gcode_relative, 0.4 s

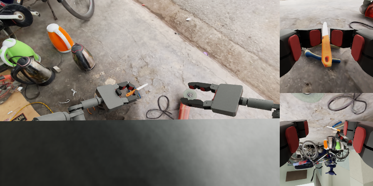R 499 -320 180, 42 71 -57, -86 51 0, 106. L 576 24 76, 47 -74 -48, -86 -51 -5, 2. Base. Camera 139 1 989, 41 -1 -91, -1 -100 0

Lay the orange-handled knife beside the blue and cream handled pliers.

T2 G91 G1 X8.0 Y-10.2 Z-3.3 A0.1 B0.6 C1.0 S0.0
